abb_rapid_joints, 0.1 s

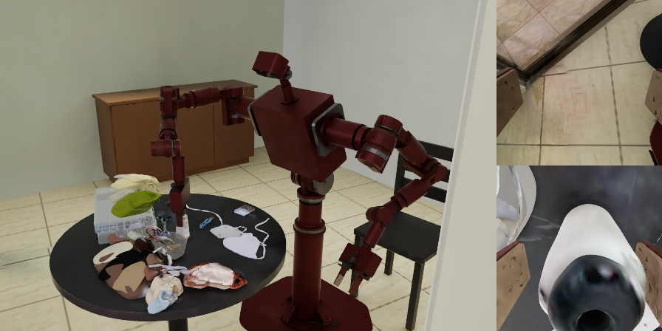R joints 20 90 -8 -58 91 81 102, 567 -139 86, 0 0 -100, -70 -71 0, 58. L joints 120 87 -74 -116 40 25 -19, 267 406 -54, 68 0 -73, -25 -94 -23, 74. Base. Camera 1342 1175 850, -60 -72 -34, -77 64 0
T_ROB_R: MoveAbsJ [19.7,89.7,-8.2,-57.8,91.5,81.4,102.2], vmax, fine, tool0;
T_ROB_R: g_MoveTo 58.1;
T_ROB_L: MoveAbsJ [120.4,87.2,-74.2,-116.1,40.1,24.9,-18.8], vmax, fine, tool0;
T_ROB_L: g_MoveTo 74.0;
Set_base [0.0,0.0,0.0];

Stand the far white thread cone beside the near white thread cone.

T_ROB_R: MoveAbsJ [19.7,89.3,-8.3,-58.5,91.5,81.2,102.6], vmax, fine, tool0;
T_ROB_R: g_MoveTo 56.5;
